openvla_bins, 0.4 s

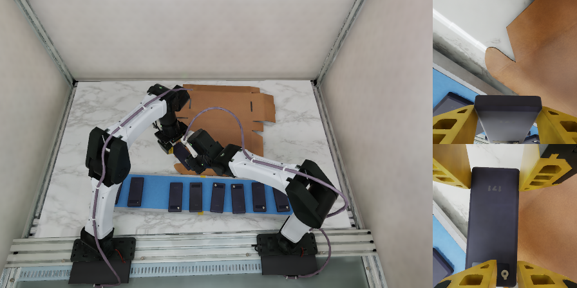R -81 51 963, -45 2 89, 70 -60 37, 15. L -144 12 992, 9 64 77, 74 -56 38, 45. Camera 977, 4 -50 -87

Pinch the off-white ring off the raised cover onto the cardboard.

128 128 129 128 128 128 41 128 128 128 128 128 128 0
